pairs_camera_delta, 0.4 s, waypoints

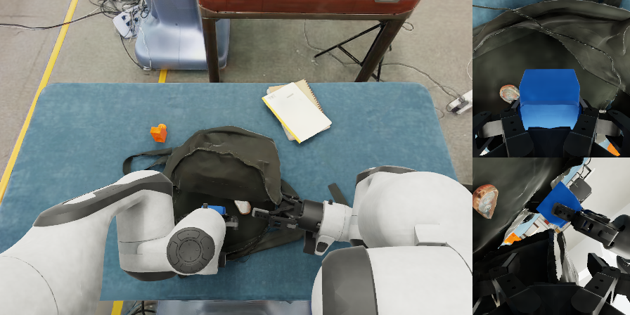R 57 117 732, -96 -20 18, -24 32 -92, 85. L -63 158 756, 2 6 100, -100 -4 2, 60. Camera 861, -1 -39 -92

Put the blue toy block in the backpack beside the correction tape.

R: position x=+0 y=+0 z=+0 rotation rx=+0.0 ry=+0.3 rz=+0.8 | L: position x=+12 y=-4 z=+45 rotation rx=+0.7 ry=+0.2 rz=-0.5 grip=-40
